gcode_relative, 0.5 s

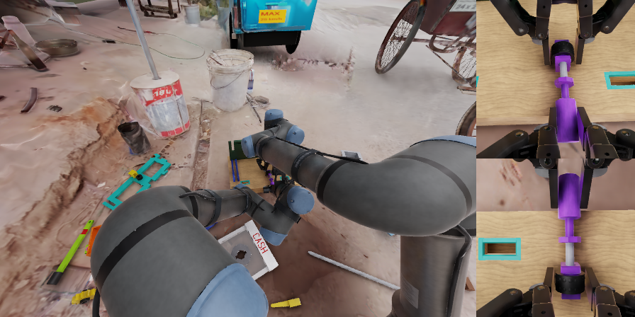R 610 -107 61, -24 -4 -97, -17 99 0, 32. L 527 -122 67, 64 11 -76, 15 -99 -1, 21. Camera 94 4 750, 66 6 -75, 6 -100 -3

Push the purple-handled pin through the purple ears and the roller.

T1 G91 G1 X5.0 Y0.6 Z18.9 A0.0 B0.0 C0.0 S41.6
T2 G91 G1 X0.0 Y0.0 Z0.0 A0.0 B0.0 C0.0 S0.0
